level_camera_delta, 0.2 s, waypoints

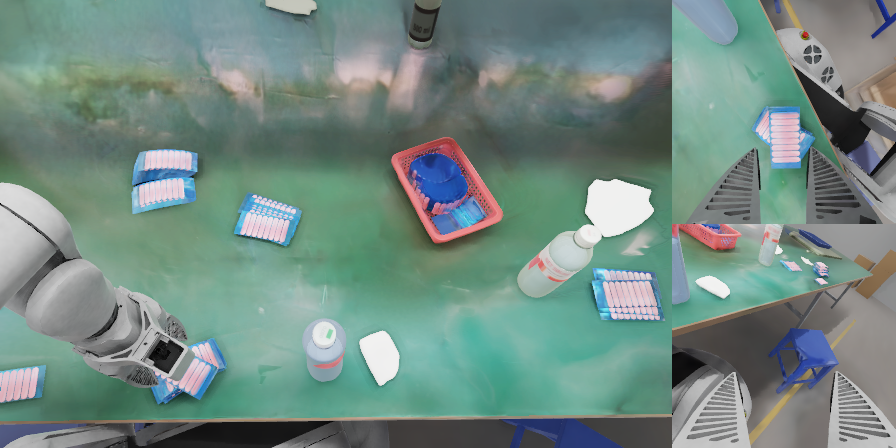R 15 737 -162, 70 63 33, 65 -37 -66, 119. L -253 708 132, -1 100 0, -44 0 -90, 64. Camera 831, 1 89 46, 100 -2 0

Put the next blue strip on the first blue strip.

L501489499500500500501
